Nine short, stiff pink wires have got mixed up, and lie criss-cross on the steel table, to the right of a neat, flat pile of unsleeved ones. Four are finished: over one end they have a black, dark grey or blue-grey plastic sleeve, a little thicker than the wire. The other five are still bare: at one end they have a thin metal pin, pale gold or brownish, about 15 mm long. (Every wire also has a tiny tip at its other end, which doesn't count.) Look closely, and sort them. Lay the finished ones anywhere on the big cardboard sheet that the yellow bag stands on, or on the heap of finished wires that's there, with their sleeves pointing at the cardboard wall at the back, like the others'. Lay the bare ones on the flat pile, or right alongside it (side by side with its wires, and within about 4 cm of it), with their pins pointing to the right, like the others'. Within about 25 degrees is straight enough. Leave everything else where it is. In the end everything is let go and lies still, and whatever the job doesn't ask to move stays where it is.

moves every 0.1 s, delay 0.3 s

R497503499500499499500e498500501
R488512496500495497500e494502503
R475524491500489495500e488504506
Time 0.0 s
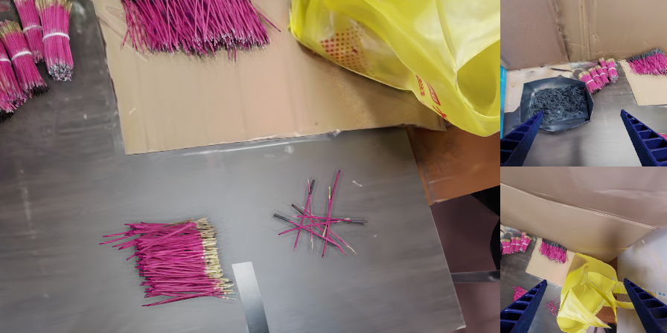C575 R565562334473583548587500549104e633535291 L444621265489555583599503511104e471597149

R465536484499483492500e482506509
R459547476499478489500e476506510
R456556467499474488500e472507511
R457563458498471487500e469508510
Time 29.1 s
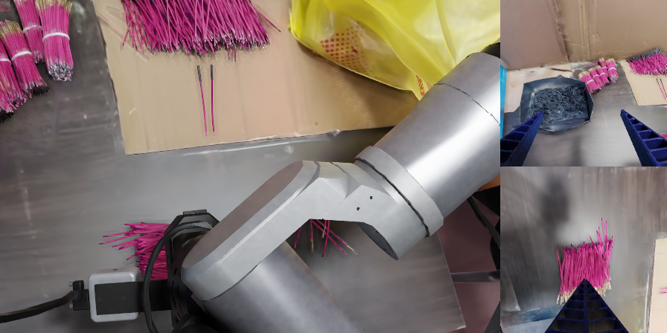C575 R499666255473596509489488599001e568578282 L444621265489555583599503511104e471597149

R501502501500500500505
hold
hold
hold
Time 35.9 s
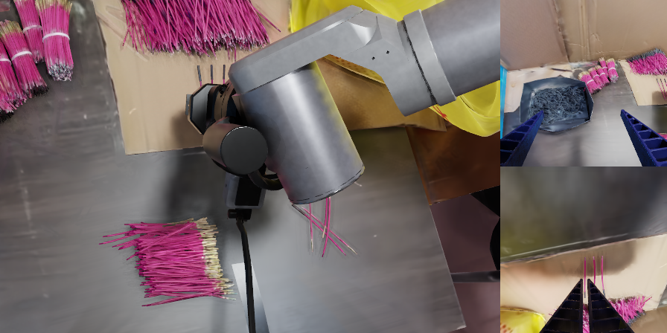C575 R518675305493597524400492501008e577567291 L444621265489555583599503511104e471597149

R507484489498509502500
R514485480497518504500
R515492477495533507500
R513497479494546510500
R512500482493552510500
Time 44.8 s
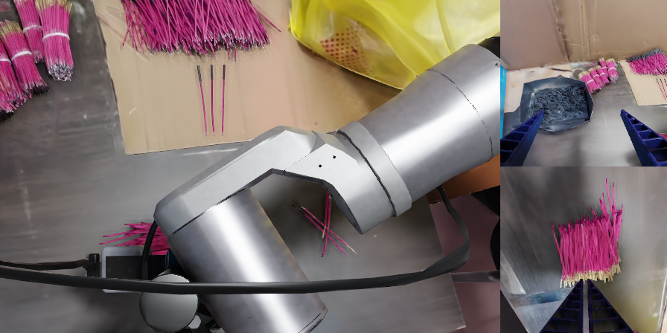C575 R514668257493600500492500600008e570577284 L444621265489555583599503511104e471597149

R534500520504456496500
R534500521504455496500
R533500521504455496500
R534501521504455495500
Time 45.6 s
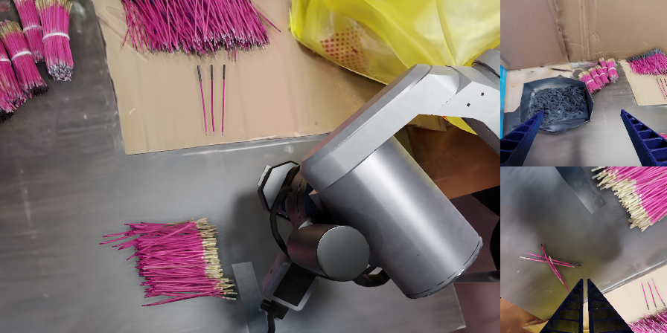C575 R542667276500600506405498530008e588564296 L444621265489555583599503511104e471597149

R515519506e521521498
R506507500
R497499500
hold
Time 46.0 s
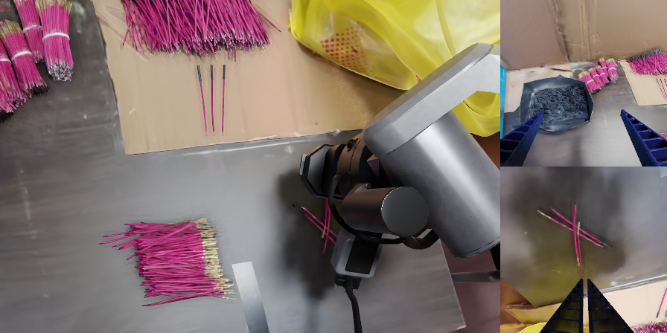C575 R553674283502600507401501516008e598564298 L444621265489555583599503511104e471597149

hold
R499506500500497500500
R499513500500495500500
R501513499499497499500
R501509500e506513497
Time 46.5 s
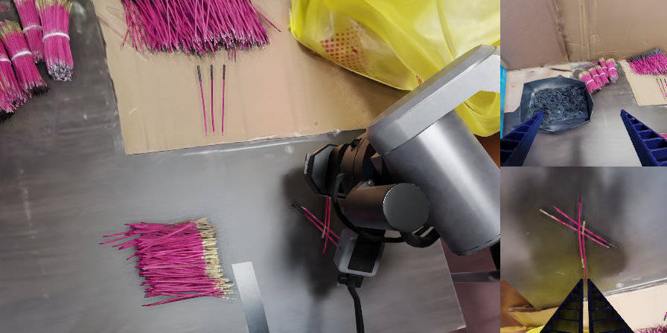C575 R552675283501600508401500514008e599567297 L444621265489555583599503511104e471597149

R500505500e508513497
R500504499
R500502500500500500492
R501501500500500500493
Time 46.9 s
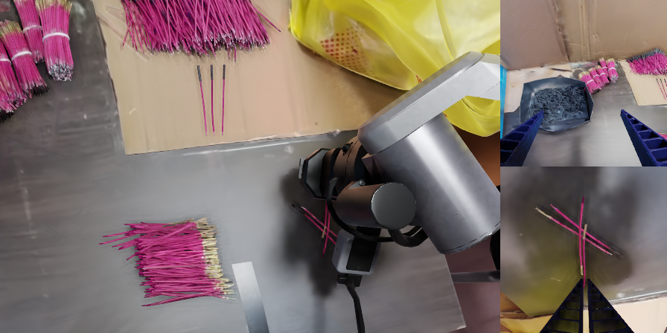C575 R552679283502600507401501512008e600569296 L444621265489555583599503511104e471597149

R500502500
R501499500
hold
hold
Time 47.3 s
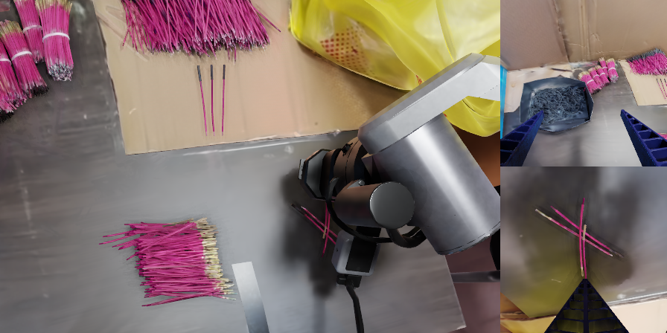C575 R552679283502600507401501512001e601571296 L444621265489555583599503511104e471597149

hold
hold
hold
R500494500
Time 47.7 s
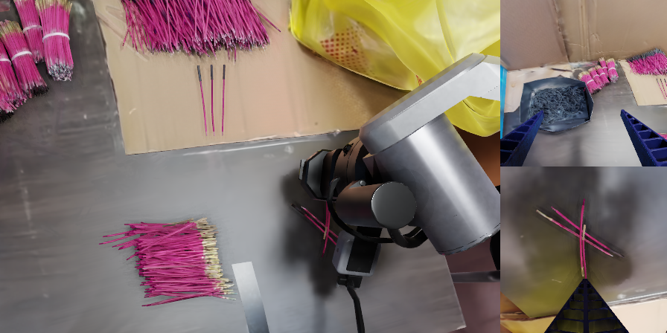C575 R553678283502600507401501512001e601569296 L444621265489555583599503511104e471597149

R500488500
R489479499
R479473498
R482482498
R493494499
hold
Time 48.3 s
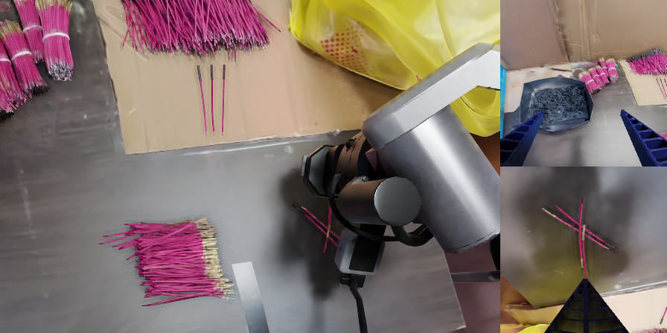C575 R549671282502600507401502512001e600567297 L444621265489555583599503511104e471597149

hold
R490500495500509501500
R481500491500518502500
R477500489499534504500
R479499491498549504500
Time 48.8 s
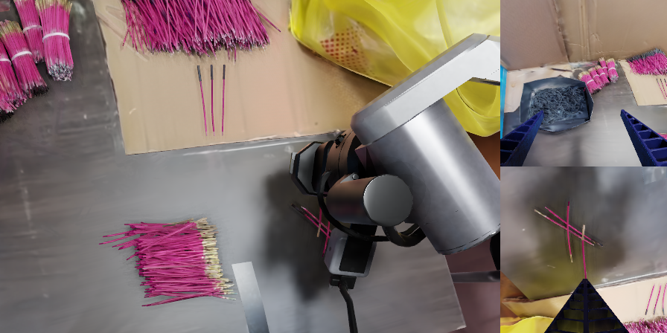C575 R545669281501600507402500521001e596568296 L444621265489555583599503511104e471597149

R480499491497554504500
R481500492497554504500
R484500492497554504500
R485500493497555503500
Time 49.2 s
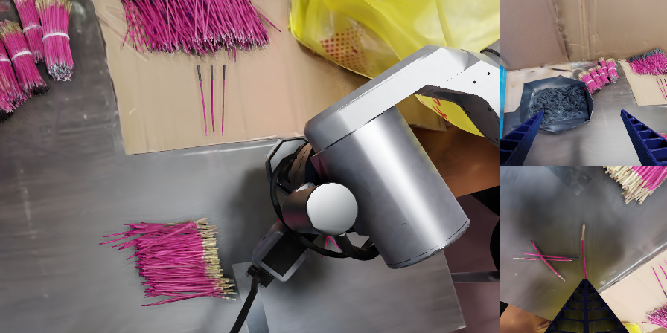C575 R537669278500600504440496580001e591574294 L444621265489555583599503511104e471597149

R485500493497555503500
R485500493496555503500
R485500493496555502500e497510494
R485500493496555501500e497509494
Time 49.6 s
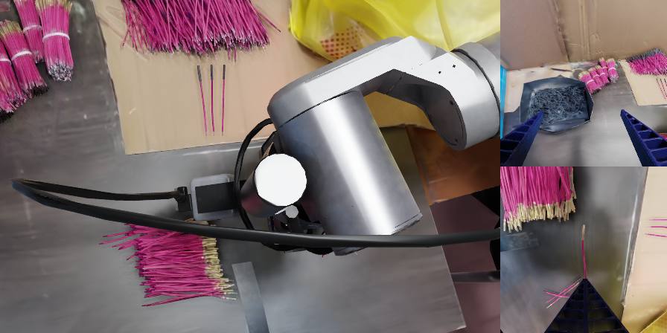C575 R532668275498600502508498600001e589580291 L444621265489555583599503511104e471597149

R485499493495554501500
R486500494495554501500
R486500494495555501500
R486500492494554501500
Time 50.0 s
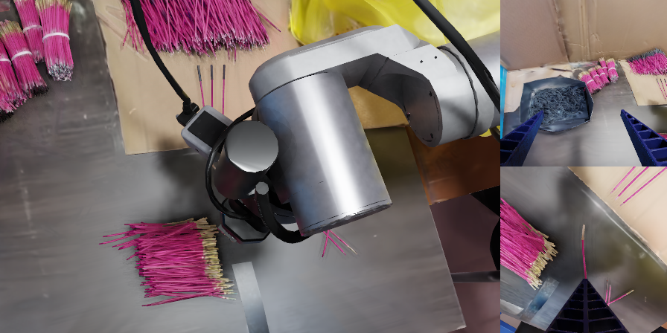C575 R525668272496600499585504552001e588585287 L444621265489555583599503511104e471597149

R486500492494554500500
R486500492494554499500
R485499492493554499500e499511491
R486499493493554499500e499510491
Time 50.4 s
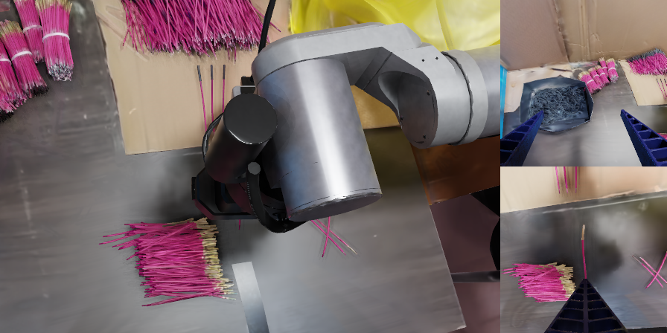C575 R520668270493600497598506483001e589591284 L444621265489555583599503511104e471597149

R485500493494554498500
R485500491493554498500
R483499490493545498500
R482499490494537498500e487503492
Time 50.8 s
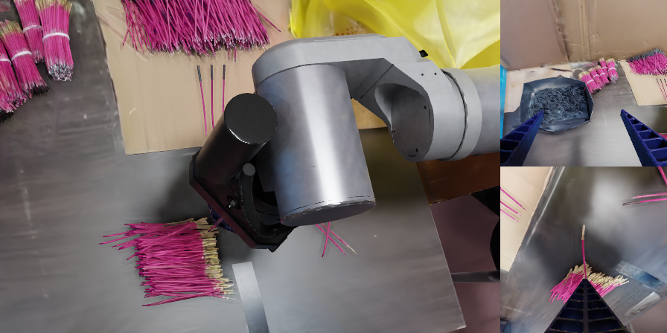C575 R514668268492599494553499415001e588596279 L444621265489555583599503511104e471597149

R477501488497520499500e480495497
R475503489500505500500
R478510490
R484516493
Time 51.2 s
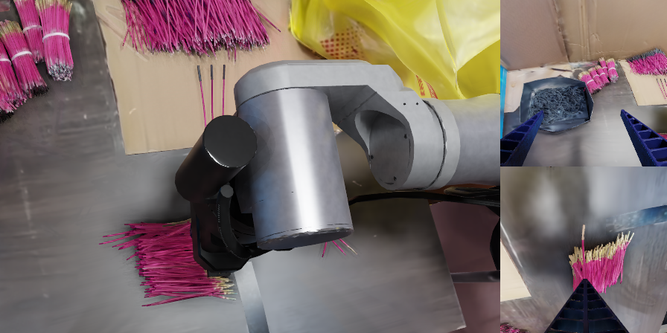C575 R505668263490599491503492400001e582599274 L444621265489555583599503511104e471597149

R493512496500500499514e490493502
R498505499500500500508e495490508
R501502504
hold
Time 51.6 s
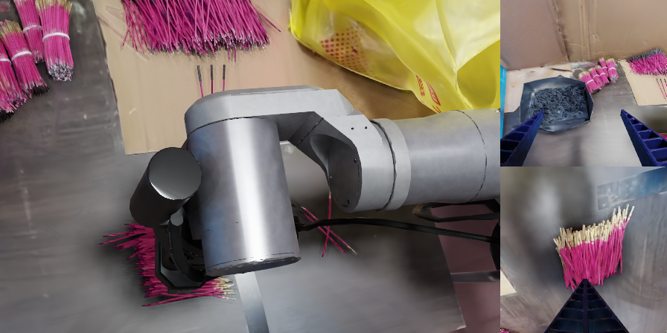C575 R499672260490599490502491400004e577598272 L444621265489555583599503511104e471597149

hold
hold
hold
hold
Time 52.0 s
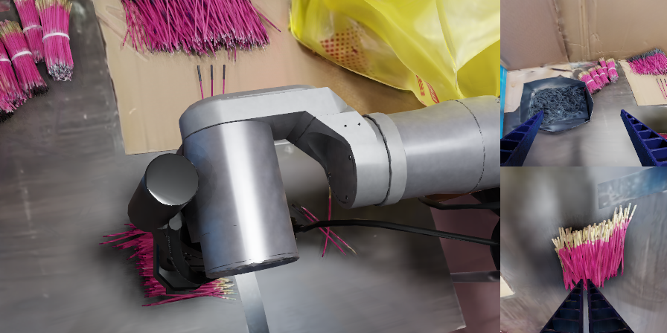C575 R500672261490599491502492400008e577595275 L444621265489555583599503511104e471597149

hold
R500493500
R501486501
R519483502501491500500
R537485502503482500500e528489524
R549493502505465500500e533484528
R552498501507450500500
R555501501508446499500
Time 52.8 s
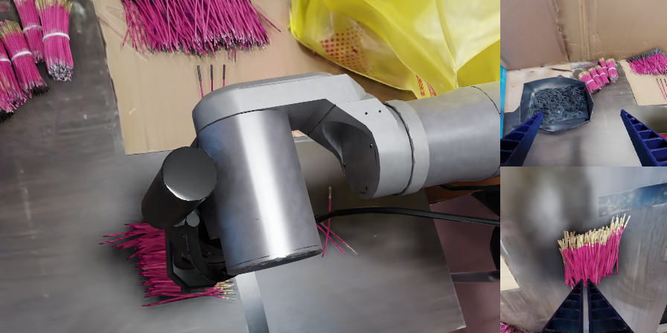C575 R510666261492599492523494403008e584592281 L444621265489555583599503511104e471597149

R554500500507446498500
R556501500505453497500
R558503501504460497500
R548514500502476498500
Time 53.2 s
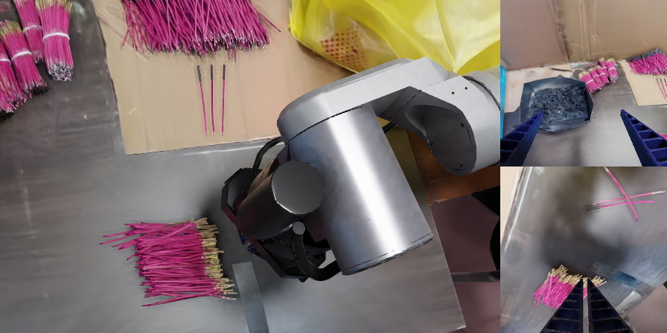C575 R530666262497600497580501440008e596586288 L444621265489555583599503511104e471597149

R534523500500491499500
R519516498
R507505499
hold
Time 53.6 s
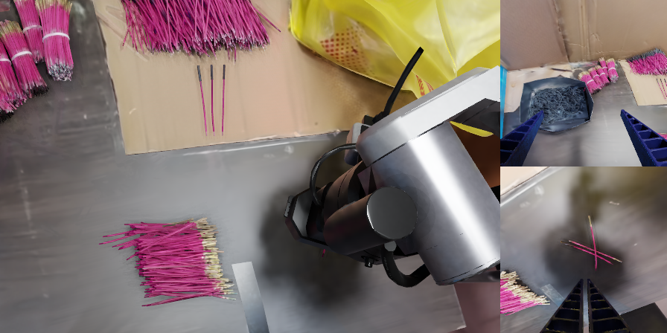C575 R550672262500600500596500474008e606582291 L444621265489555583599503511104e471597149

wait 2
R499509500
R499517500
R501516499
R501511499
